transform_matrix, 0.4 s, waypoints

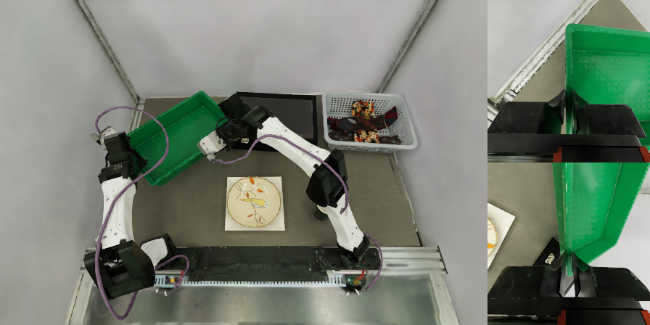R 387 115 196, 22 59 -78, 62 53 58, 13. L 293 417 185, 63 41 -66, 65 -75 15, 13. Camera -147 12 958, 49 3 -87, 0 -100 -4
right matrix: -0.751 0.623 0.220 0.387 0.611 0.528 0.590 0.115 0.252 0.577 -0.777 0.196; gripper: 0.013
left matrix: 0.432 0.647 0.629 0.293 0.524 -0.747 0.408 0.417 0.734 0.153 -0.662 0.185; gripper: 0.013

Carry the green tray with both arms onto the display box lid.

right matrix: -0.490 0.755 0.435 0.392 0.837 0.267 0.478 -0.003 0.245 0.598 -0.763 0.210; gripper: 0.000
left matrix: 0.578 0.353 0.735 0.411 0.334 -0.925 0.181 0.312 0.744 0.141 -0.653 0.197; gripper: 0.000
